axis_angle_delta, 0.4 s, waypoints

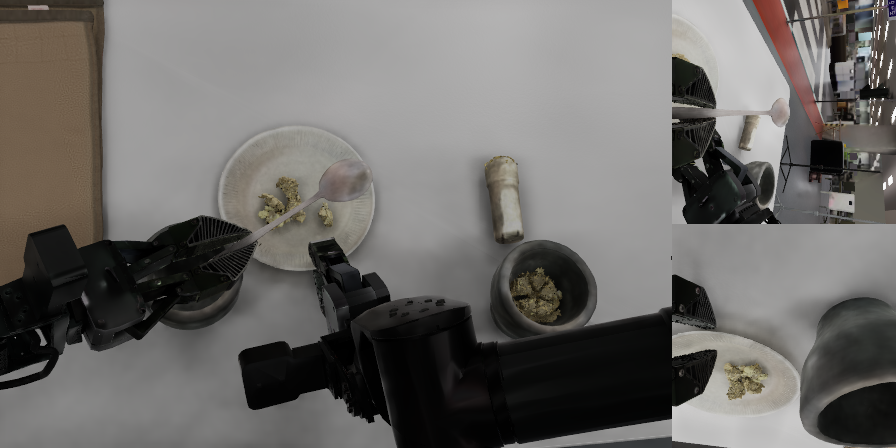R 449 -99 23, 67 18 -72, 70 18 69, 21. L 426 -11 151, 43 -87 -24, -90 -44 0, 9. Camera 148 4 915, 36 -13 -92, -5 -99 12

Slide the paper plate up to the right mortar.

right position: 0.4 0.0 0.1; rotation: -0.13 -0.27 -0.95 0.3; gripper: 0.0
left position: 0.0 0.0 0.0; rotation: 0.71 -0.38 0.59 0.1; gripper: 0.0
